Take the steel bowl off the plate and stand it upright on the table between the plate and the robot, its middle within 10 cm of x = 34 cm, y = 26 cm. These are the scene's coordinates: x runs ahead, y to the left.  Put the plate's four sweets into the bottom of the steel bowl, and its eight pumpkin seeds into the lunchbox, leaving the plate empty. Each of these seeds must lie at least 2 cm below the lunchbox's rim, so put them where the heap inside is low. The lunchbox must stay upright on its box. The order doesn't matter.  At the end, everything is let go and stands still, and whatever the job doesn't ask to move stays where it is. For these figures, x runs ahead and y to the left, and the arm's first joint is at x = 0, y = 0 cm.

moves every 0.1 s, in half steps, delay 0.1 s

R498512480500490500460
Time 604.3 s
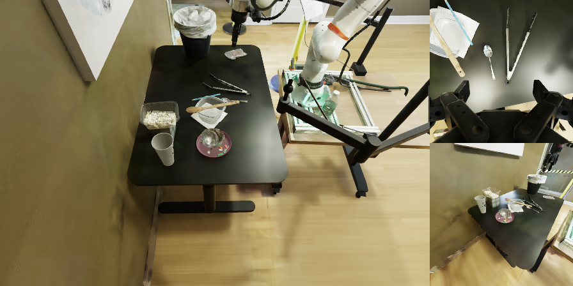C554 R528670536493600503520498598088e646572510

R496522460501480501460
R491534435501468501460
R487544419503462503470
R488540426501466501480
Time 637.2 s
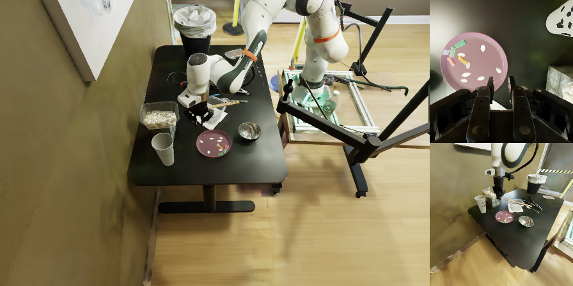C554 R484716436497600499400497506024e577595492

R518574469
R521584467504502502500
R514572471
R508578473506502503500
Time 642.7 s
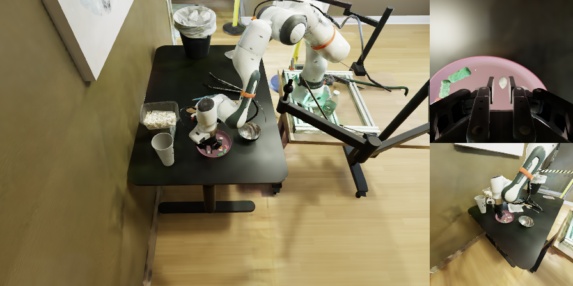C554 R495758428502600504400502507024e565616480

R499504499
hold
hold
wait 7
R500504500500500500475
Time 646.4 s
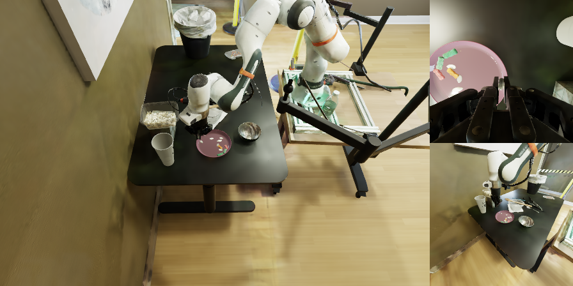C554 R481729431494600503400494501010e571604487

R445338549494480503490
R432352553494480503490
R420368555494480503490
R420406552496482501490
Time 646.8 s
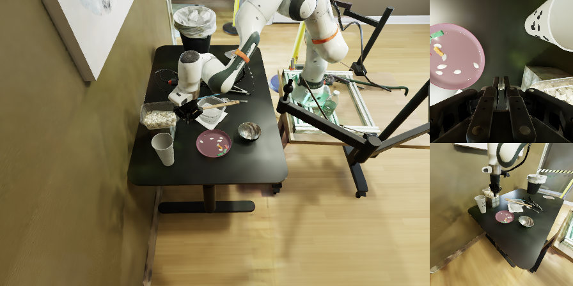C554 R469709439489599501401489493010e572599492

R425438546494484500490
R428462537493484498490
R448478521493488498490
R446496518493488498490
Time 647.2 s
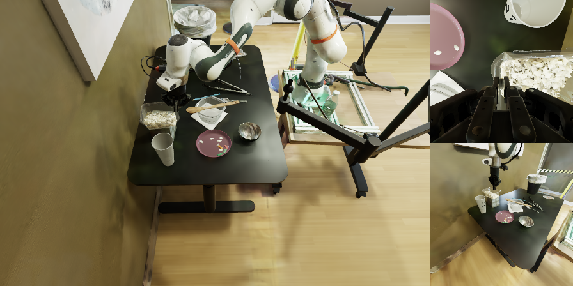C554 R454701449485599500402485487010e569602496

R443508515493488498490
R437514518494486500490
R446510515494488500490
R459514508494488500490
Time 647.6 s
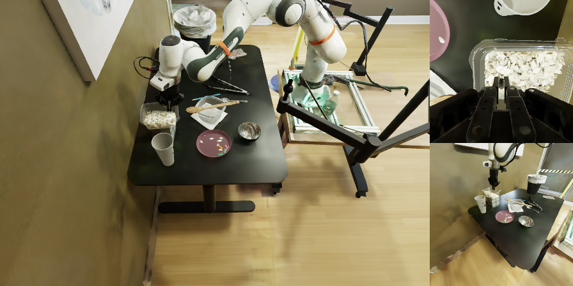C554 R447705452483599499403483483010e565608496

R469516502494488500490
R477514496494490503490
R480510494494490503490
R485504495494492503490
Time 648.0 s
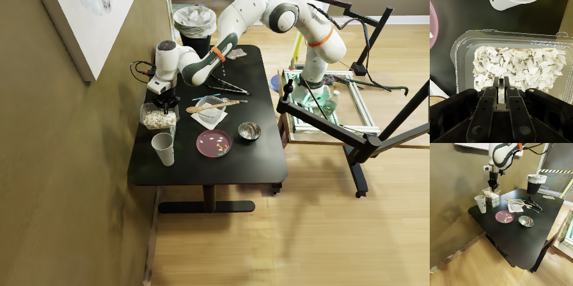C554 R442712453483599497404483480010e561614497

R489492497496492501490
R490486498497492503490
R490486498497492503490
R493488498497494503490
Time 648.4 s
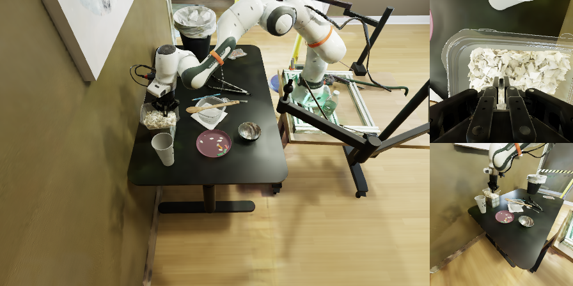C554 R441715453482598496404482478010e559616496

R493490498497494503490
R493492498497494503490
R494488500497494503490
R496482501497494500490
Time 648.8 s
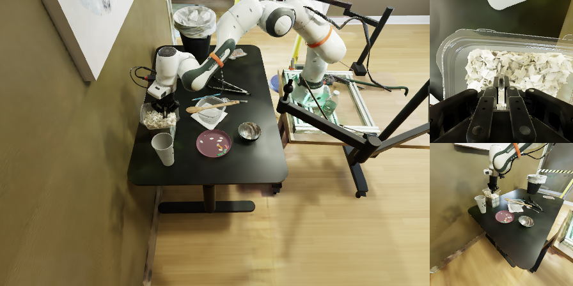C554 R440718452482598496404481478010e559617496

R496476501497494500490
R496472501
R496472501
R499472501
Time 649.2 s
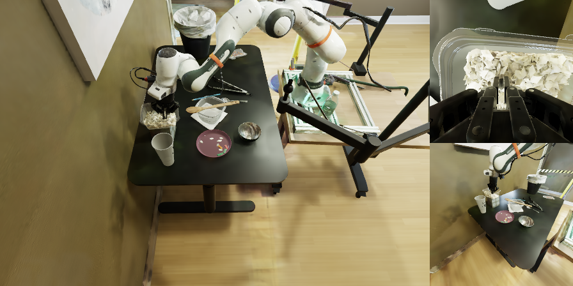C554 R440718452481598496405481477010e559618497

R501476499
R506482500
R510488499
R511492500
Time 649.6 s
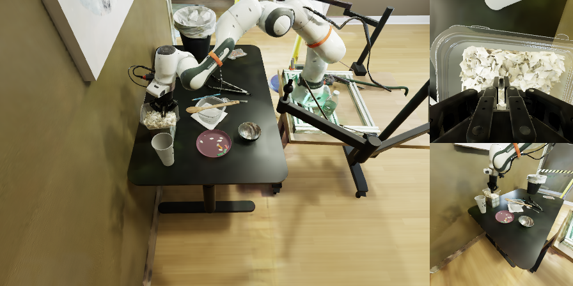C554 R439716452480598494405480475010e558618497

R510494499
R508496500
R507500499
R506502500
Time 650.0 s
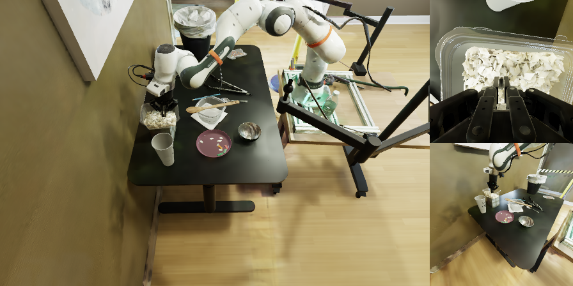C554 R439715452481598494405481475010e559617497

R506502500
R504502502
R504502502
hold
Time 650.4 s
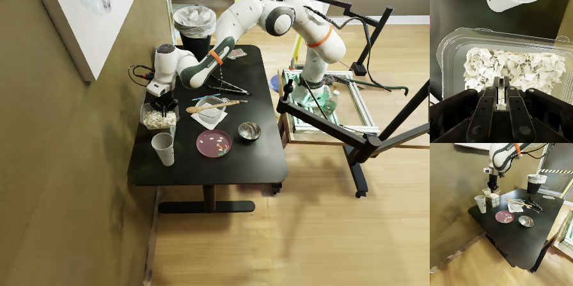C554 R440715452482598494405481475010e559617497

hold
hold
hold
hold
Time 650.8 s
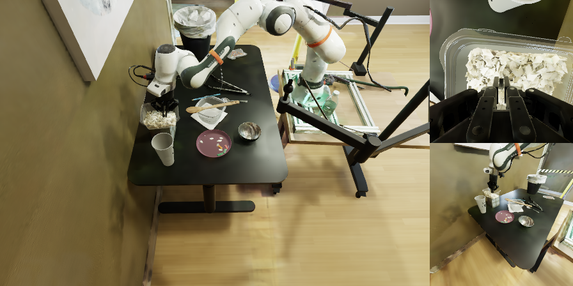C554 R440715452482598494405481475010e559617497

R496500501
R496500501
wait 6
R500502500500500500514
R500500500500500500510
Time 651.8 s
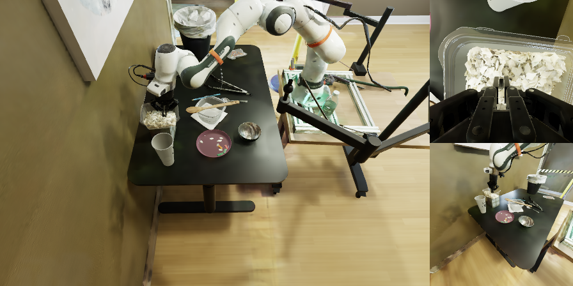C554 R440715452482598494405481475010e559617498

R506478500500498500510
R510454502501496499500
R533424500503492497500
R557404499506490495500
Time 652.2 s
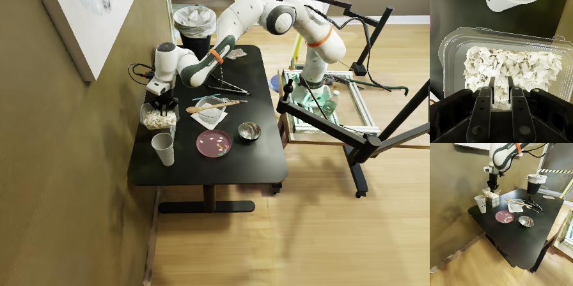C554 R439712452481598494405480475020e560615498

R585418492506488492500
R605438487506488492500
R617462484506490489500
R594484492505492490500
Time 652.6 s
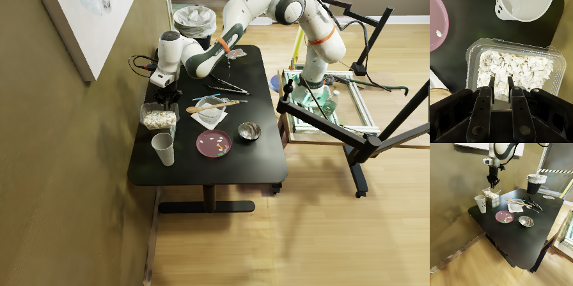C554 R448700450482598495407481470020e566605498

R592500493504494493500
R592510490503494494500
R600514484503494494500
R578508484503496497500
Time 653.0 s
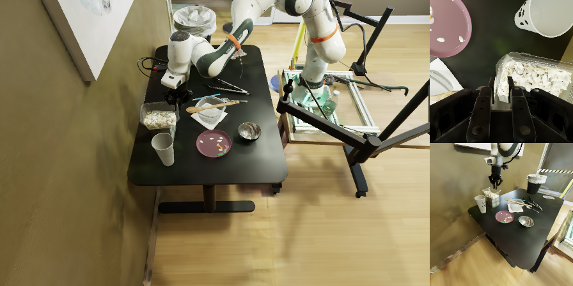C554 R460700448486599497407486465020e572597499

R577514483503496497513
R578522481503496497513
R586532477503494497509
R567524481
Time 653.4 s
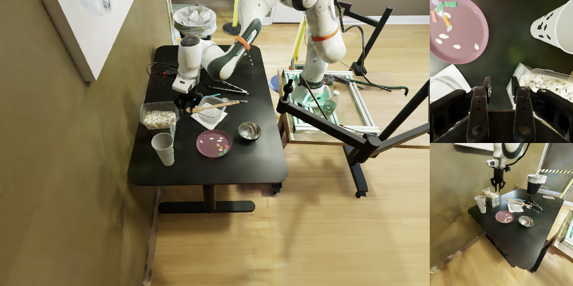C554 R471704446488599497408488462033e577593499

R563532482503496500500
R563538482503496500500
R567548481504496499500
R553536483
